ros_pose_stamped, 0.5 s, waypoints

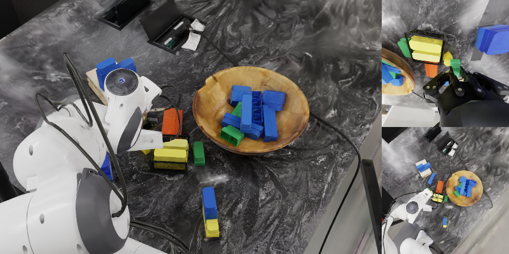R 388 228 104, 31 18 -93, -50 86 0, 26. Camera -258 -250 1070, 58 27 -77, 43 -90 0
pose: {position: {x: 0.3878, y: 0.2276, z: 0.1041}, orientation: {x: -0.256, y: 0.949, z: 0.047, w: 0.178}}
gripper: {position: 0.0265}

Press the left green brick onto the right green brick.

pose: {position: {x: 0.4038, y: 0.0554, z: 0.1190}, orientation: {x: -0.251, y: 0.947, z: 0.050, w: 0.192}}
gripper: {position: 0.0005}
